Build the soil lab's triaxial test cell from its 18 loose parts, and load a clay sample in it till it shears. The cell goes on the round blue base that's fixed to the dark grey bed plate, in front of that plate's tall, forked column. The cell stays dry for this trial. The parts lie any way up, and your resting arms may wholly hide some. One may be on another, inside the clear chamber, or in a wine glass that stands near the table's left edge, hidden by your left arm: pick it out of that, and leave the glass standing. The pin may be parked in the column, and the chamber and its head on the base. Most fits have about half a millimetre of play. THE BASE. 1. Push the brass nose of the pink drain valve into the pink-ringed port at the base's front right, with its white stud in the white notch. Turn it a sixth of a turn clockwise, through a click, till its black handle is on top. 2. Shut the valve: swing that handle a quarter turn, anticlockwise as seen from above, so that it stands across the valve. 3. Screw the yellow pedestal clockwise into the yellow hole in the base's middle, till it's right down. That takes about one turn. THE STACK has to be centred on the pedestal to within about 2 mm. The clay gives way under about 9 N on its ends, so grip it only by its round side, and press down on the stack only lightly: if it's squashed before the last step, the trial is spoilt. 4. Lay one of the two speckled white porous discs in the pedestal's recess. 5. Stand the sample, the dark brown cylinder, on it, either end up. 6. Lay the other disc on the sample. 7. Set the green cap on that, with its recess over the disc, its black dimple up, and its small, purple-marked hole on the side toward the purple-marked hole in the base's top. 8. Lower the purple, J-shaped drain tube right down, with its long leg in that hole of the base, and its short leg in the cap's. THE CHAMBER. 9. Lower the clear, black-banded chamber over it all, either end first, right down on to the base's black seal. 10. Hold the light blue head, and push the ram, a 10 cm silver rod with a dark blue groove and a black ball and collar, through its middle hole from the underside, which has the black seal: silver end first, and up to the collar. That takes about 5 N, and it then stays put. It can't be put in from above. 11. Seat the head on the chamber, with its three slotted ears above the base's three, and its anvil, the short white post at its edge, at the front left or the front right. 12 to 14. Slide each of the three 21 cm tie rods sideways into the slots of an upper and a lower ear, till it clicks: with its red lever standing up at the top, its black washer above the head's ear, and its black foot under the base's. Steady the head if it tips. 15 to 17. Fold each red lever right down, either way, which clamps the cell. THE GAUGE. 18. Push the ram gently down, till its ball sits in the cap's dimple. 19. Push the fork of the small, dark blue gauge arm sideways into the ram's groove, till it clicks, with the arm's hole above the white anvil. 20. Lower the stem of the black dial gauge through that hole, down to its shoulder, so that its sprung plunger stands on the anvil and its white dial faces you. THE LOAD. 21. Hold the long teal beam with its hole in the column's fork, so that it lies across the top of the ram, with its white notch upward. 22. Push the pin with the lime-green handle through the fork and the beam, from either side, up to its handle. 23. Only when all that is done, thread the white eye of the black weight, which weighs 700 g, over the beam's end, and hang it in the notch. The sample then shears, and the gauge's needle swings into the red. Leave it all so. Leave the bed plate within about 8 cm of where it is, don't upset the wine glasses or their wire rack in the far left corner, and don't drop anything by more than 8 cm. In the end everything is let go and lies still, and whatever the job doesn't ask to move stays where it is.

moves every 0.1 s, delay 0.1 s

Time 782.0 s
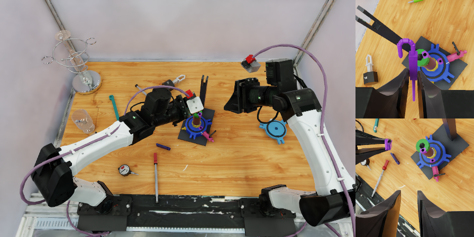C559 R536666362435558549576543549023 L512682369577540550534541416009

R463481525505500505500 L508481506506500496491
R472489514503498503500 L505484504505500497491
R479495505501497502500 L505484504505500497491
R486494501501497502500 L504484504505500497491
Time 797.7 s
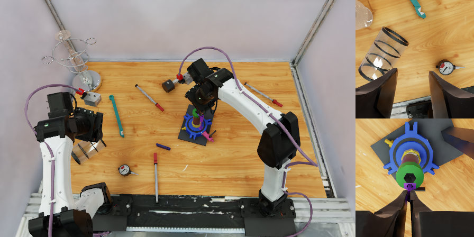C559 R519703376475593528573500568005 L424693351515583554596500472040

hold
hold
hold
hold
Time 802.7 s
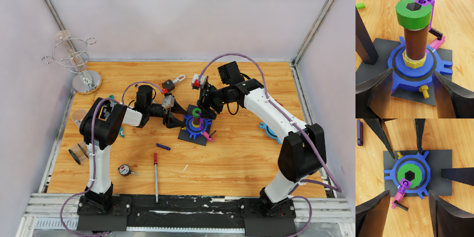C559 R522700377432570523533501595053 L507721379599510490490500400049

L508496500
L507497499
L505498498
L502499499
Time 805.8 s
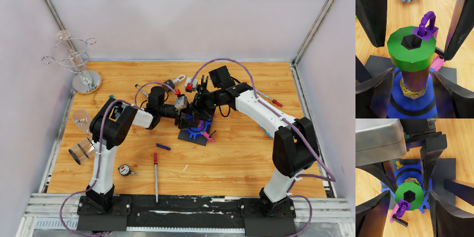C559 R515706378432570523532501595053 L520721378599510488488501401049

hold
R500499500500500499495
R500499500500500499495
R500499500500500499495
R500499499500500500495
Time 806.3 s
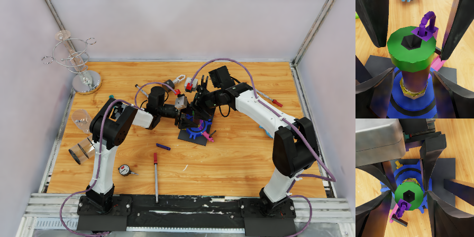C559 R515706379432570523533501595049 L520721378599510488488501401049

R500499499500500500495
R500499499499500500495
R500499499500500500495
R500499499500500500495
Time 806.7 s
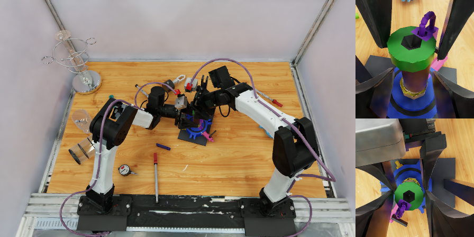C559 R516706379432570523533501595042 L520721378599510488488500401049

R500499500500500500495
R500499500500500500495
R500499500500500500495
R500499500500500500495
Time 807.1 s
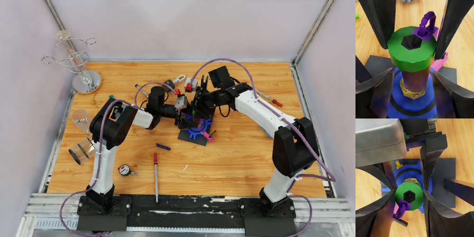C559 R515706378432570523533501595038 L520721378599510488488500401049

R500499500500500500495
R500499500500500500495
R500499500500500500508
hold
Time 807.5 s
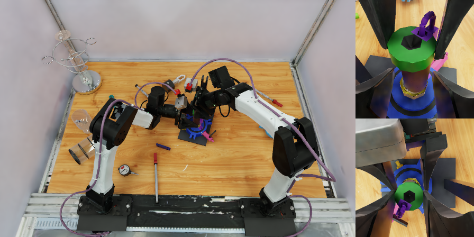C559 R515706378432570523533501595038 L520721378599510488488500401049

hold
hold
L500500500500500500495
L500500500500500500495
L500500500500500500495
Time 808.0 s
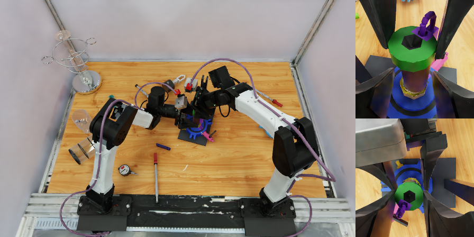C559 R515706378432570523533501595038 L520721378599510488488500401045

L500500500500500500494
L500500500500500500495
L500500500500500500494
L500500500500500500494
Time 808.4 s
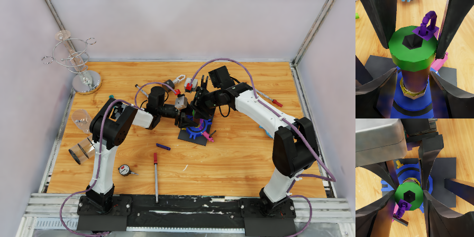C559 R516706378432570522533501595038 L520721378599510488488500401040

L500500500500500500495
L500500500500500500494
L500500500500500500494
L500500500500500500495
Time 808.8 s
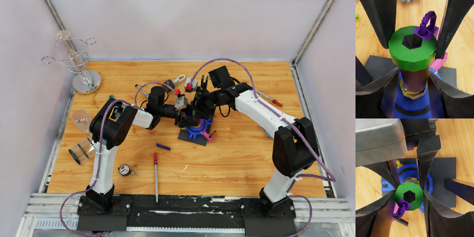C559 R516706378432570522533501595038 L520721378599510488488500401032

L500500500500500500494
L500500500500500500495
L500500500500500500495
L500500501500500500507
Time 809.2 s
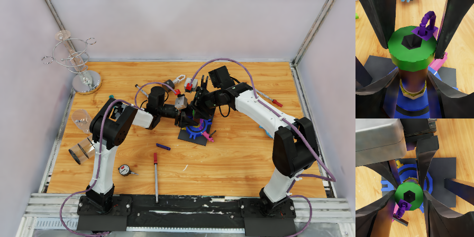C559 R516706378432570522533501595038 L520721378599510488488500401032

hold
hold
hold
R500499501500500500528 L500500500500500500534
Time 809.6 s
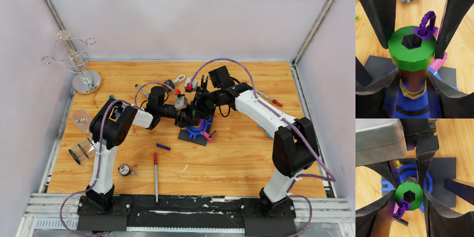C559 R516706378432570522533501595038 L520721378599510488488500401032

R500499501500500500528 L500500500500500500534
R500500500500500500522 L500500500500500500527
R501502499
R501503498
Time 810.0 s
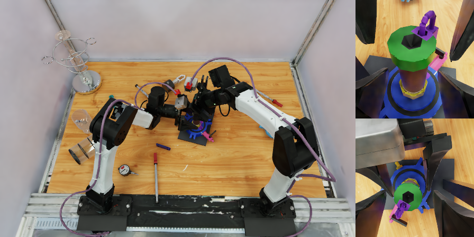C559 R515706379432570523533500595066 L520721378599510488488500401065

R501503498
R501503498
R501503499
R501503498
R501503498
R501503498
R501502499
R501502499
R501503499
R501502499
R501502499
R501502499
R500502499
R500502499
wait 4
R504500493497499500500 L494502497498502500528
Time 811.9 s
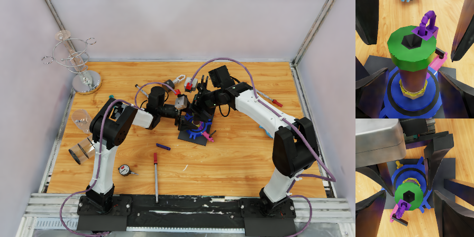C559 R515706378432570523533501595066 L520721378599510488488500401065

R509499487495498499500 L488503493497504501528
R516491484494498498500 L477502494497504501521
R520482483495498499500 L467500496497503502500
R532472486497503497500 L453497505499493505500
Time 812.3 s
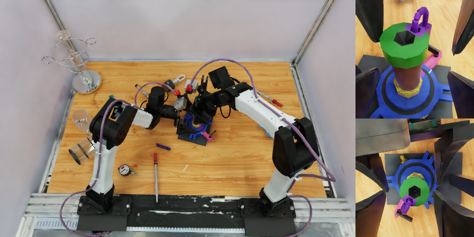C559 R518708374435574517532506594066 L517722376598510484484496401092

R542462491500508496500 L444492511500485507500
R550459493501514495500 L441483505502478511500
R554462494501518493500 L440480502504473514500
R557476492499523490500 L440486494503470519500
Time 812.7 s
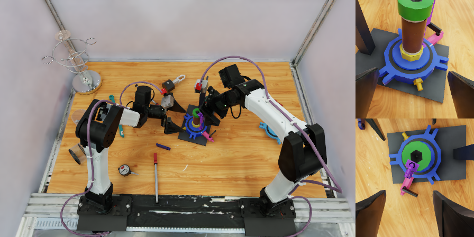C559 R531702371441578521542508590066 L501720378598518500501494400092

R559488491496526488500 L439492490502469522500
R559499488494528488500 L438500487500468525500
R561508485491529487500 L436505484498469527500
R561512484490529488500 L435509481496470529500
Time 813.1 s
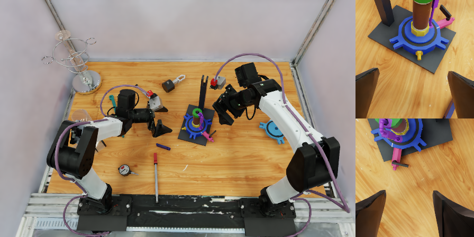C559 R547701368456585529563506577066 L486714374590535527529500404092

R559512485490528488500 L435510480495471530500
R558512486491527488500 L435512477494473532500
R558513486491527488500 L435513474492474533500
R558514487491526489500 L433513472491475535500
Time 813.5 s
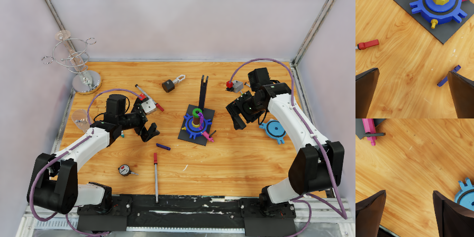C559 R563707365474593527581506558066 L470711370569555547551509415092

R558514487491525490500 L433511471490477536500
R559516493493523490500 L433504472490479536500
R559518497495521490500 L435497474491481536500
R560523499495519491500 L434494474490483537500
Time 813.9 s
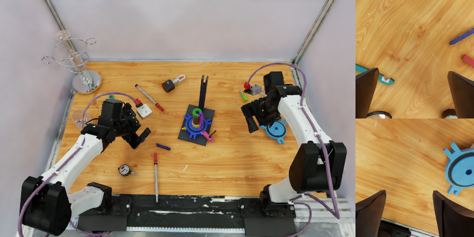C559 R579711362489596524593502537066 L454713363538576552564519425092

R562525501496517491500 L434494473489485537500
R559525500497514493500 L433494473487487536500
R555523499497510494500 L434494472485489535500
R544520498499505497500 L435496472483492534500
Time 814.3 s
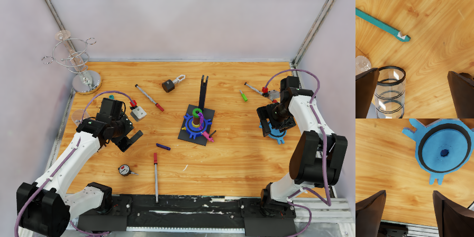C559 R596720360497598518598499519066 L439712357507588546565531430092

R536517498500502499500 L434497473482493534500
R525512493499501500500 L433499477484494531500
R517508489497501501500 L433499482485496529500
R509504491 L434502491491498524500
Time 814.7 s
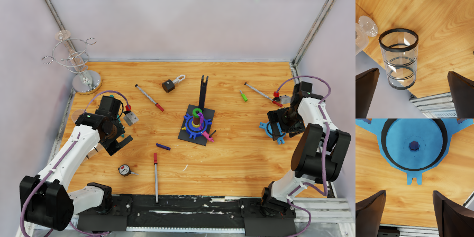C559 R605724358499599516599499514066 L422713351481593532561536430092

R505502494 L435507497495499520500
R503501496 L443516496497501513500
R502501496 L451525495498503507500
R502501496 L463526495499503505500
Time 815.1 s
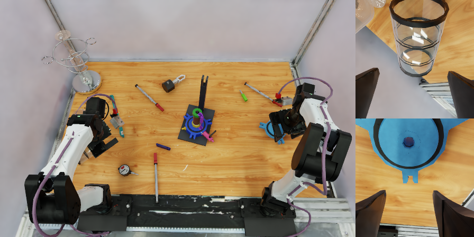C559 R606725357499599515599499515066 L405717349469592525560540430092

R501500497 L472524497500503503500
R500500497 L482519493498502503500
R499500498 L487516486495500503500
L491511487495499503500
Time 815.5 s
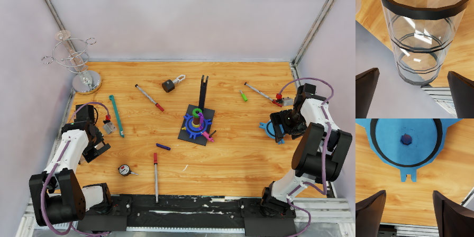C559 R606725356498599514599499515066 L399724347468592524559539430092

L494508489495499503500
L494504492497500503500
L494503492497500503500
L494502493498500503500
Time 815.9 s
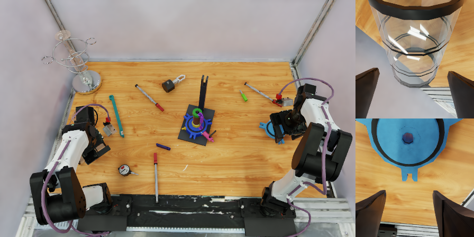C559 R606725356498599514599500515066 L399725346468592522559538429092

L494502493498499503500
L494501493498499503500
L495500495
L496499498
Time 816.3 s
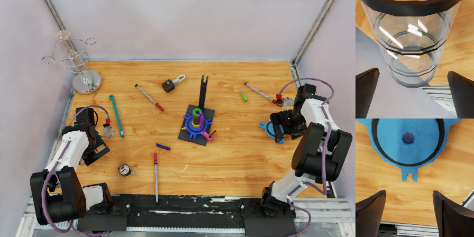C559 R606725356498599514599500515066 L398726345466592520559537429092

L498499499
hold
hold
hold
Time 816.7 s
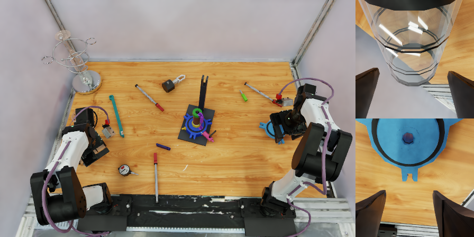C559 R606725356498599514599500515066 L397726344465592520559538428092

hold
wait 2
L497504507502501500500
L494509513504502501500
L492514514504502501500
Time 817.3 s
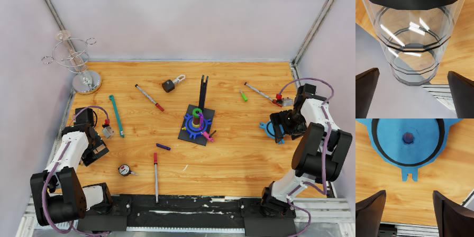C559 R606725356498599514599500515066 L397726345464591522558540429092

L493519512
L494520509
L495520508500501499500
L497518504499500498500
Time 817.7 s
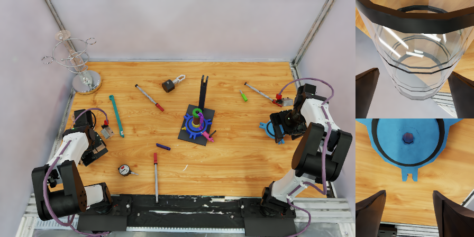C559 R606725356498599514599500515066 L394731347463590523558541430092

L499517500497500498500
L501513499498500497500
L502509499498501498500
L503506500
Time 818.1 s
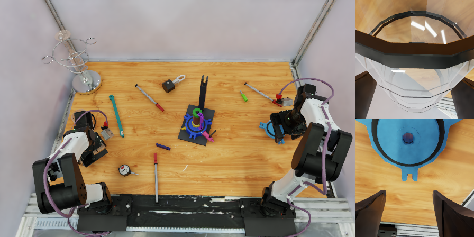C559 R606725356498599514599500515066 L393734347463591521558540429092

L503505501
L503505500
L503505500
L503505500
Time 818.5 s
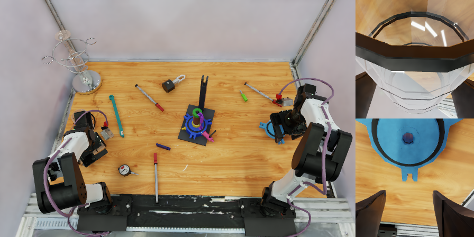C559 R606725356498599514599500515066 L393734347463591521558540429092

L503504500
L502502500
hold
hold
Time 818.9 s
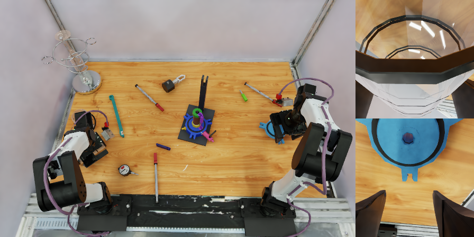C559 R606725356498599514599500515066 L394735347465591520558538429092

hold
L500500500500500500460
L500500500500500500460
L500500500500500500460
